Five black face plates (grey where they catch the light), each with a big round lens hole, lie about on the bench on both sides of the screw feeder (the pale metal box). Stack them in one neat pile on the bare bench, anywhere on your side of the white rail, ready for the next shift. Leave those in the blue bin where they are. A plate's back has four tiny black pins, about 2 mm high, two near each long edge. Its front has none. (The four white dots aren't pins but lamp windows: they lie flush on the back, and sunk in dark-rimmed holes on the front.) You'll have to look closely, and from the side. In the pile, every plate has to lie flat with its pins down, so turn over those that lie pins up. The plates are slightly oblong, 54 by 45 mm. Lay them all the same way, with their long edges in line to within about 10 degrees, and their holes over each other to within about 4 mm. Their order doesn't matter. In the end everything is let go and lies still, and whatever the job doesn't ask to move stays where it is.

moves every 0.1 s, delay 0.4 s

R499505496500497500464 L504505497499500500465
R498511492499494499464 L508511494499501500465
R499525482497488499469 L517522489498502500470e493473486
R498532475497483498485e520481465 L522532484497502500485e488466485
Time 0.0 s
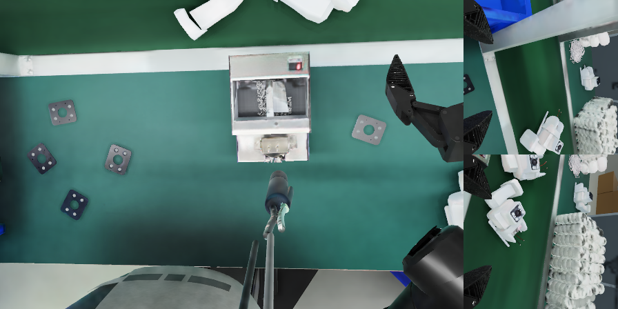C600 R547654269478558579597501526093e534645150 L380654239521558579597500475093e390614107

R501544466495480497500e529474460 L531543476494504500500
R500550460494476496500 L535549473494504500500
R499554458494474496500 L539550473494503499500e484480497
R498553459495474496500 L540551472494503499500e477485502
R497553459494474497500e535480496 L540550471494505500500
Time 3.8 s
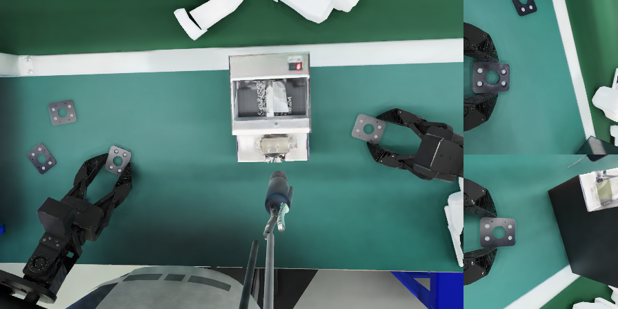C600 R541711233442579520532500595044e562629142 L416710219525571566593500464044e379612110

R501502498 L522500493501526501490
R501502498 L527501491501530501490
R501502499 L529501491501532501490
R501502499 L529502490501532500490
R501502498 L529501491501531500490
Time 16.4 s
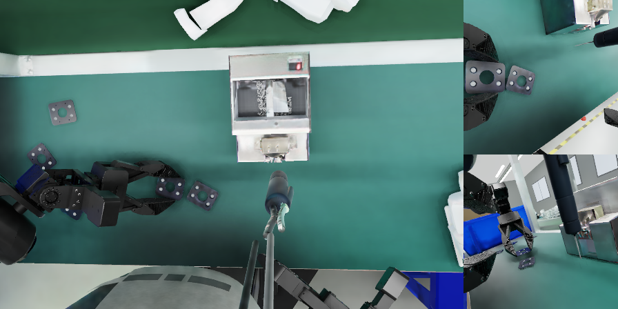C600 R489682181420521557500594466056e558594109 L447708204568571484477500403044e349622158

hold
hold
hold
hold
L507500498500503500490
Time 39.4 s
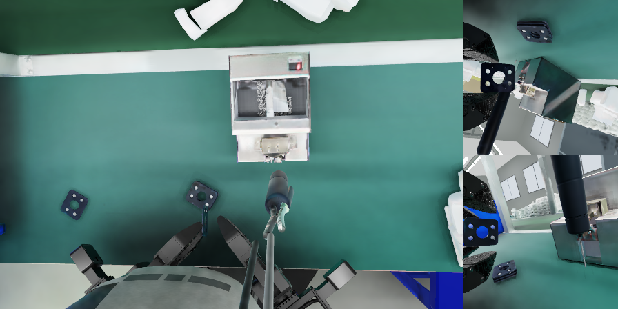C600 R471688196437526573500594466056e542602105 L464686193570524567500406534044e377607108

R496500499
hold
hold
hold
R501500499500500499476
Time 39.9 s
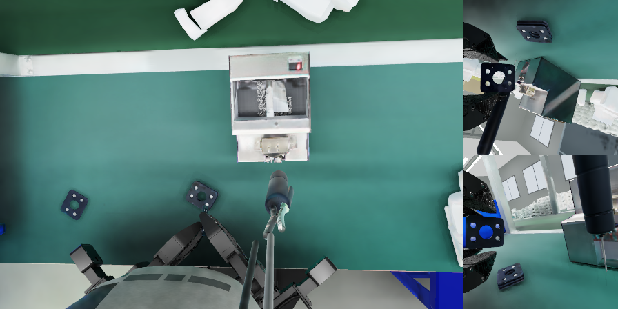C600 R464688198437526573499594466056e541605106 L464686193570524567500406534044e377607108

R501500499500500499476
R500500499500500500481
R500500500500500500489e509502504
R500500500500500500489e511502505 L500500500500500500514
R499500500500499500489 L500500500500500500514
R506499496 L493498497500500500512
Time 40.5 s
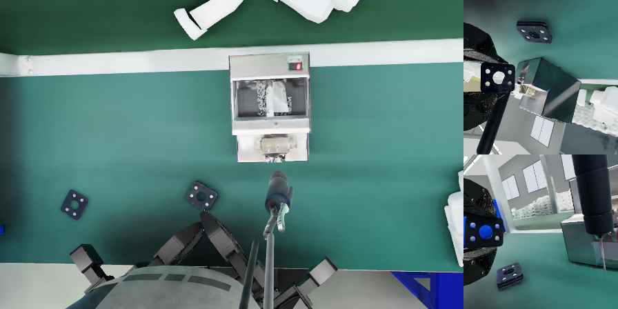C600 R464688198437526573500594466044e541605106 L464686193570524567500406534044e377607108

R514498494 L486497493500500500505
R514500493503497496490 L471499489501501503500
R510502495506494493490 L459499487502503507500
R505504498510490487490 L455505492506508516500
R503507499514487483490 L457509498509512523500
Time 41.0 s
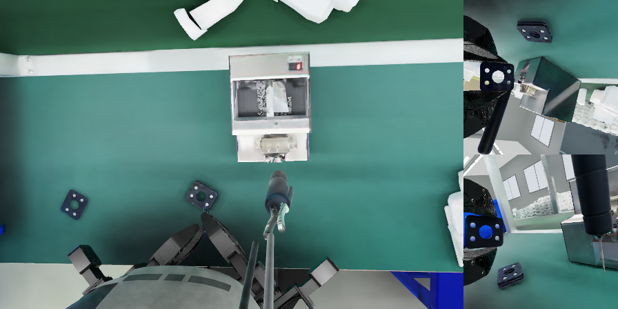C600 R465688197437526573500594467044e544605107 L462686192570524567500406534056e375605108

R502508502517484481490 L457510504511514526500
R502509502518483480490 L456511504511515527500e482477507
R502509502518483480490 L455511504511515528500e486478505
R501509501518482480490 L455511504511514528500
R500509501519482479490 L455510505512515528500
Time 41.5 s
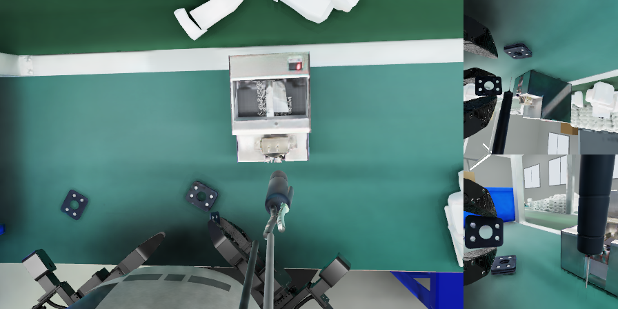C600 R468690194431528566525596485044e550605109 L443688188571536561528407523057e364594110

R500507502519482480490e510504509 L456511504512515527500
R499505501518482481490e510503508 L456511505511515527500
R501506503519483480490 L456511504511514528500
R499506503519482480490 L456510505512515528500e499488500
R497505501519482481490 L456510503511514527500
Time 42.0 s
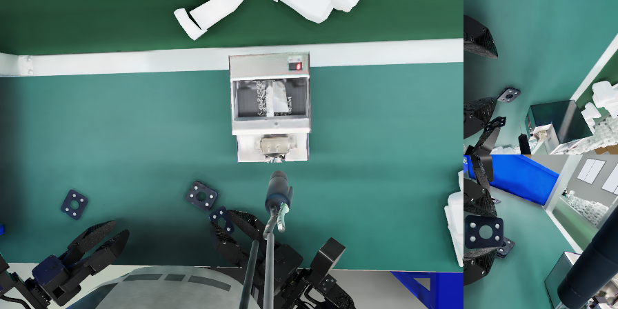C600 R469697193423537552557577528044e556608114 L421694189562559551572431491057e356584114

R497504501519482481490 L460509504510512524500
R497504500518481481490 L465509503509511521500
R496502500516483484490 L475507502506508515500
R495501500514485487490 L483504501504505510500
R494500498510489491490 L491502501502502505500
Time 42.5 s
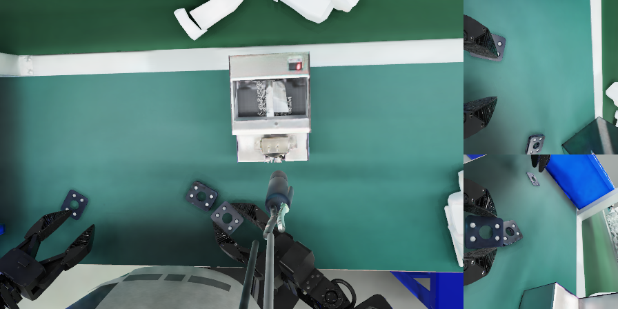C600 R470702193425550543565541564044e560609118 L401699191544574550589474462057e354578115

R494497499507493495490 L496501500
R494496498504496498490
R495496498
R495495498
R495495498
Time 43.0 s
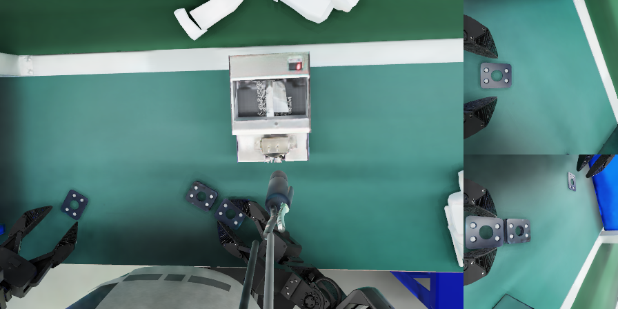C600 R471707194432562539551502586044e565611123 L390702192532579553586500449057e353577116

R495496498
R496496498
R497497499
R498498499
R498499500
R499499500
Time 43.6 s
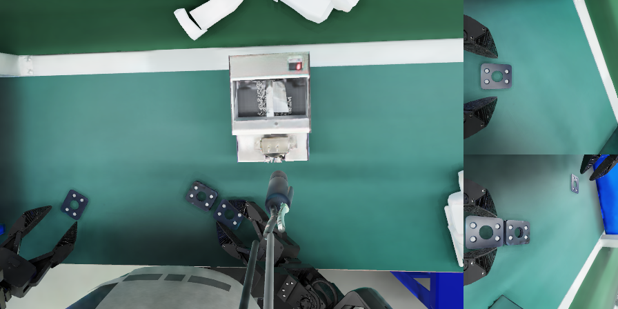C600 R470706193432563539549499587044e566611124 L390702192531579553586500449057e353577116

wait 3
R494500503 L502506503
R488500507 L503513506
R479500515 L505517507
R472500519 L505519507
R472498519 L504517504
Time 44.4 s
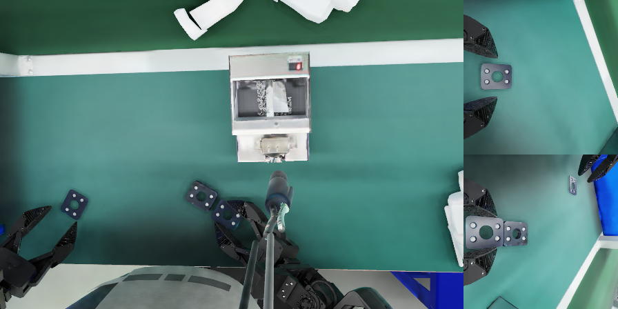C600 R469706193431562538549500587044e565612124 L389702192531579553586500449057e353577116

R475498517 L502514501
R486502511 L501508500
R494505505 L501503500
R499506501499500500506
R499503501
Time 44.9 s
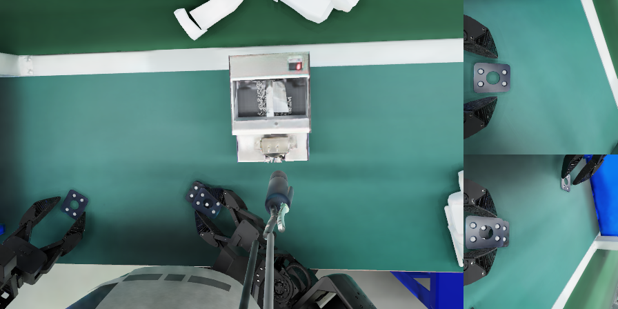C600 R460706199432562538549500587044e559619125 L391710195531579554586500450057e352585117

L502500500
L502500500
hold
hold
hold
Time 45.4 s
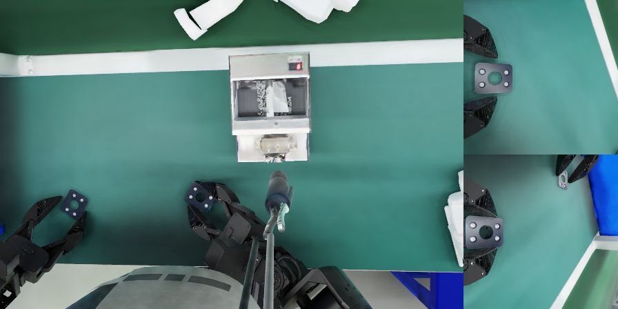C600 R456707201431562538548500587044e556623126 L390712194531579553586500450057e352587118

hold
R500501500500500500514 L501500500500499500477
R500500500500500500505 L500500500500499500477
R505496497500500500510 L500500500500500500482
R509492495500500500505 L499501498499500500490
R522494487500500500505 L499493498499500500490
R532496481 L499485499499500500490
R545499472 L508480505500505500490
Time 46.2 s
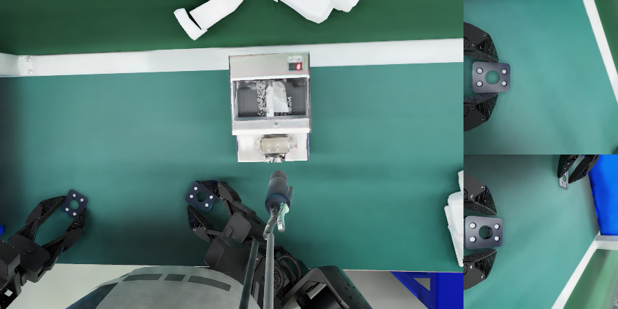C600 R456708202431562538549501587052e557622126 L391711195531578554586500450044e352587118

R551498469 L515480508501510500490
R548499470 L529487515501520500490
R542499473 L539495518501526500490
R529498480 L548496526502531499490
R521500485 L552497525501534499490
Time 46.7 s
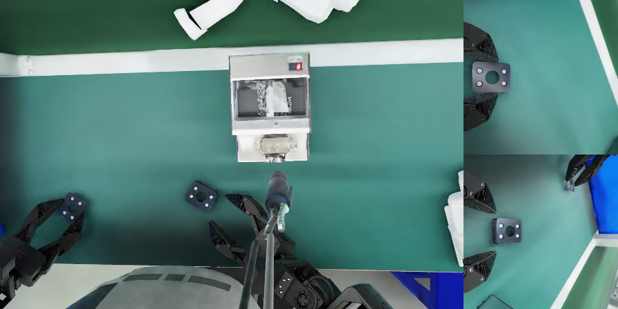C600 R470704194430560539549500587056e566611125 L393706195533579551584500446044e350583120

R510499493 L552497525502535499490e476527572
R504501496e499497497 L551497521502533499490e487530565
Re497499496 L532497514502520500490
L533497509502521500490
L543499504500529499490
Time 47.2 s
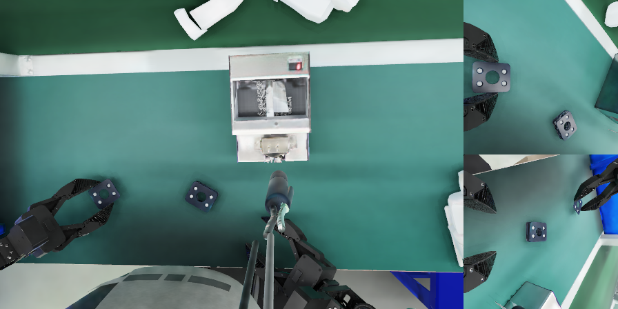C600 R486703185431561538549501587056e576597126 L413705203554579528547499412044e338590141

L548496502501529498490
L543497495502525498490
L532498490501518498490
L523498493500512498490
L512498497500506499490
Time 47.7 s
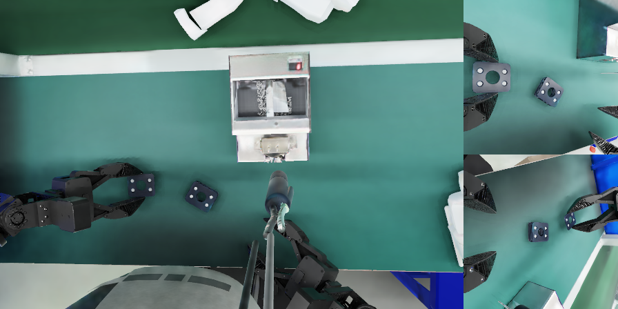C600 R486703185431562538549501587056e575597126 L432705206561580499500499400044e338606158

L506498500
L502499501
L502499501
L502499501
hold
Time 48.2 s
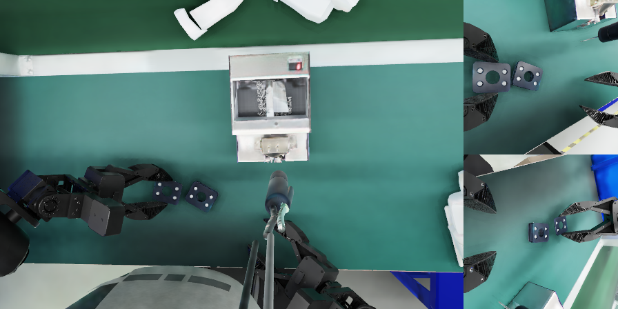C600 R486703184431562538549501587056e575597126 L444705203560579485476499403044e345618163

hold
L508499499501503500490
L514500497501507500490
L526499493500511499490
L533500492500514500490
L534500492500514499490
L530500494500512499490
L517503497500507500490
L509505499
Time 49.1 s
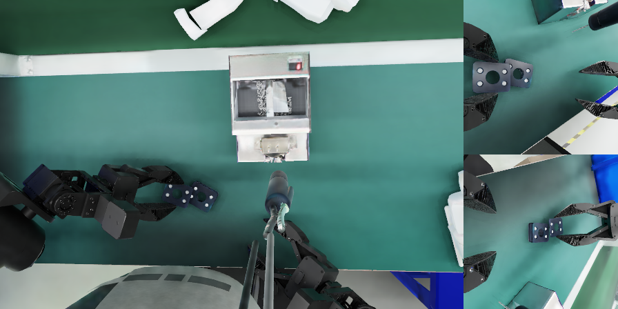C600 R486703184431562538549501587056e575597126 L450705201557579478464500407044e349624165

L501505500500501500506
L501503500
hold
hold
hold
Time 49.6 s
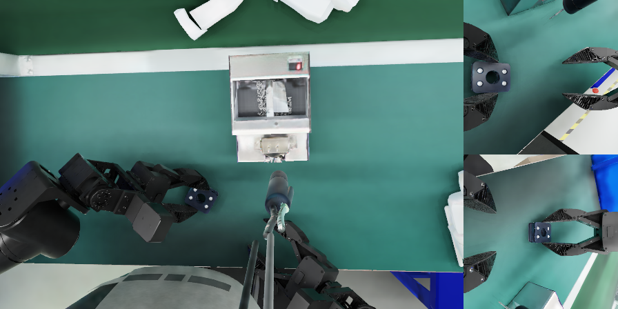C600 R486703184431562538549501587056e575597126 L460706199554579470451500413044e357632170

hold
L500500500500499500514
L500500500500499500505
L495496502499500500511
L490492506500500500506
L477493514501500500505
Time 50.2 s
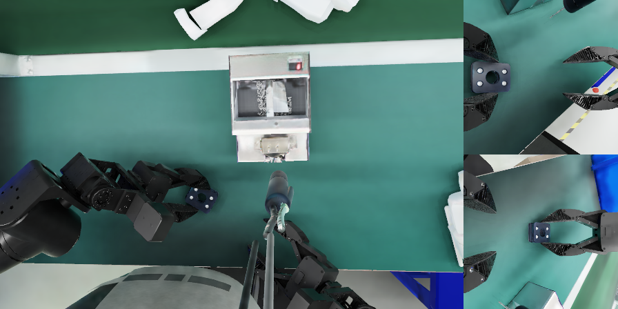C600 R486703184431562538549501587056e575597125 L460707199554579470451500413045e357632171

L467496519
L454498527
L448497531
L450497531
L456497527
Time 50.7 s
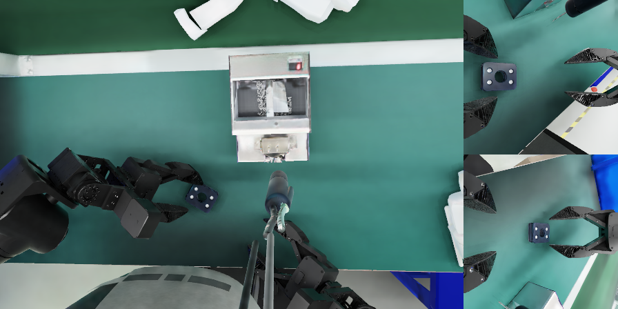C600 R486703184431562538549501587056e575597125 L455704201555578469450501413056e353629171

L470497518
L478498513
L490498506
L495500503
hold
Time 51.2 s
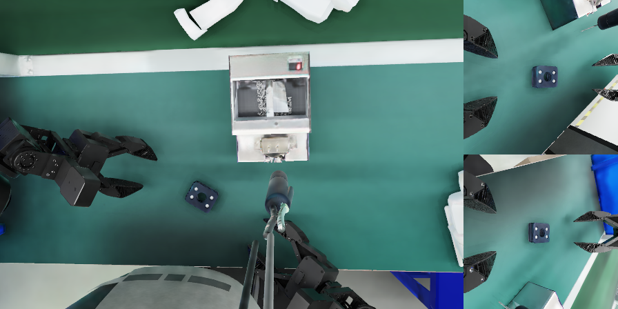C600 R486703184431562538549501587056e575597125 L435702212555578470451501413057e344618174

hold
hold
hold
hold
hold
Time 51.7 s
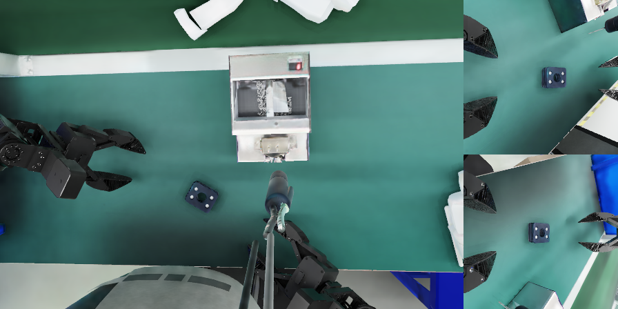C600 R486703184431562538549501587056e575597125 L430702216554579470451501413057e343616175

hold
hold
hold
hold
hold
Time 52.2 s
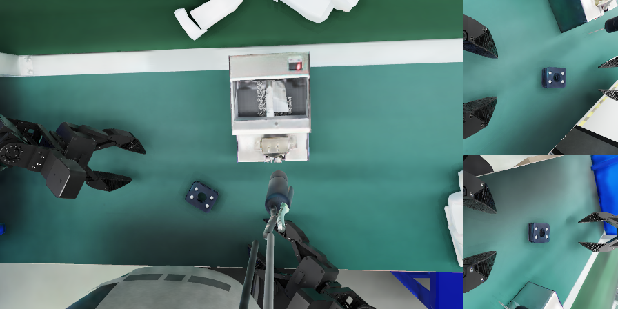C600 R486703184431562538549501587056e575597125 L429702216554579470451501413057e343616175

hold
hold
hold
hold
hold
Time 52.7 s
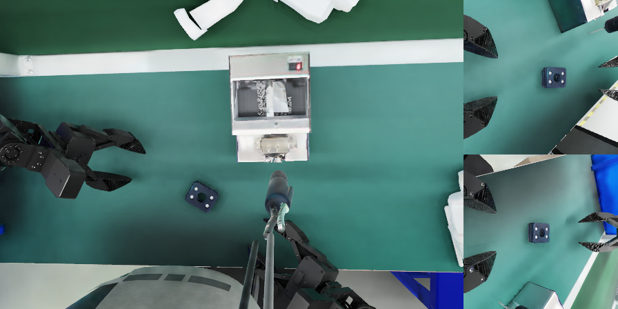C600 R486703184431562538549501587056e575597125 L429702216554579470451501413057e343616175

done
